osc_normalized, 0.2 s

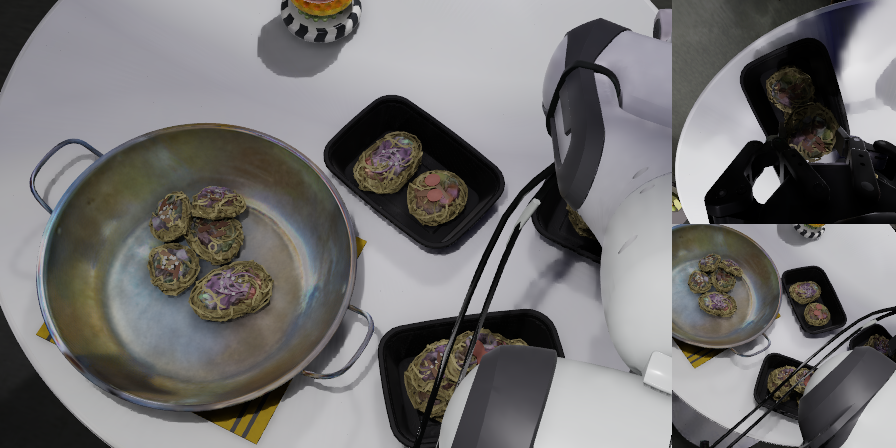R 449 -593 120, 2 -2 -100, -12 99 -2, 56. Camera 141 -13 1105, 40 -25 -88, -53 -85 0

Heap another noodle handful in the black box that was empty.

[0.000, -0.002, -0.038, 0.000, 0.000, 0.000, 0.63]
